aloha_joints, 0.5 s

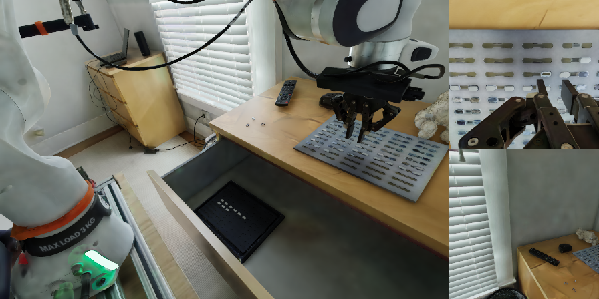R joints -25 28 6 -109 -4 137 -21, 591 -213 68, 0 0 -100, -6 100 0, 23. Camera 121 -403 407, 40 69 -60, 79 -60 -16
[-0.436, 0.486, 0.097, -1.909, -0.076, 2.396, -0.374, 0.26]

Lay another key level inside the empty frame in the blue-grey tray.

[-0.437, 0.476, 0.098, -1.919, -0.067, 2.396, -0.378, 0.26]
